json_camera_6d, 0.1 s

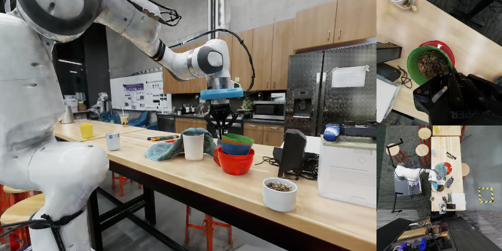R 128 40 697, 8 99 12, -97 5 22, 5. Camera 288, -4 -99 -16
{"arm": {"position": [0.128, 0.040, 0.697], "rotation": [-0.216, 0.136, -0.967, -0.973, 0.050, 0.224], "gripper": 0.005}}

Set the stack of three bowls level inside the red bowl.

{"arm": {"position": [0.129, 0.073, 0.703], "rotation": [-0.241, 0.156, -0.958, -0.967, 0.045, 0.251], "gripper": 0.000}}
